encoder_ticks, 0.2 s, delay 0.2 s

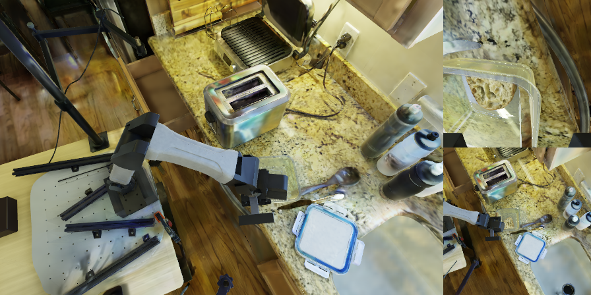R joints -40 117 94 -55 -15 77, 383 -205 95, 33 8 -94, -86 43 -27, 33. Camera 156 -398 826, 22 40 -89, 88 -48 0
1596,3379,3119,1421,1872,2921,33

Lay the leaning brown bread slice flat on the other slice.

1601,3378,3091,1430,1876,2921,32
